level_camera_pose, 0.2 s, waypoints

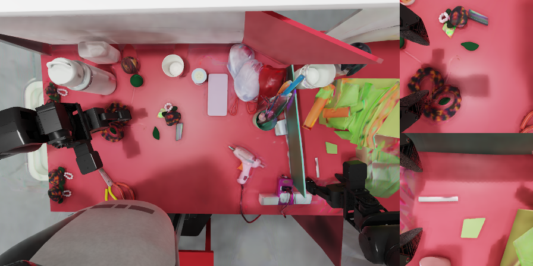R 391 829 -231, -2 99 15, 99 0 13, 91. L -296 750 -37, 18 98 -4, -93 16 -34, 77. Camera 848, -4 99 -10, 100 4 0
R598707192498599515599500513091 L426687241518598496407516466077

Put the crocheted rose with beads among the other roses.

R598701192498599515599500513092 L435688242519598495407516466076
